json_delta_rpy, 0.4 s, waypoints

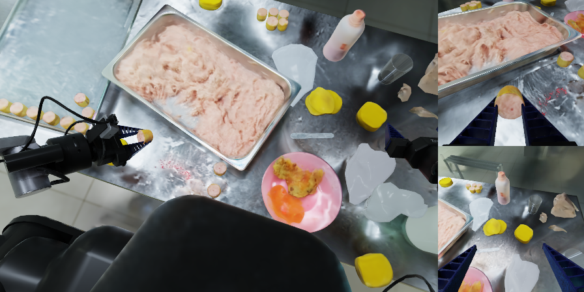R 444 -327 276, 80 20 -57, 24 -97 0, 103. L 297 264 93, 63 -59 -50, -69 -73 0, 32. Camera 133 -2 807, 27 9 -96, 31 -95 0

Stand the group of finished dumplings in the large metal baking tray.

{"left": {"position": {"x": 38.9, "y": 87.7, "z": 2.6}, "rotation": {"roll": 4.9, "pitch": 15.9, "yaw": 22.6}, "grip": 0.29}}
